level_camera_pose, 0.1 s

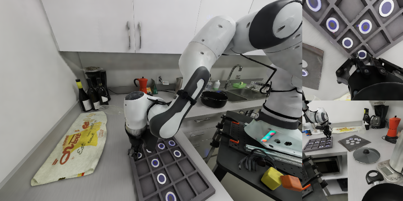R -58 478 308, 0 100 0, -34 0 -94, 35. Camera 498, 1 46 89, 100 -2 0
R485619327500600500466500406035

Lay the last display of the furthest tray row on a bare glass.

R486619327500600500466500406000
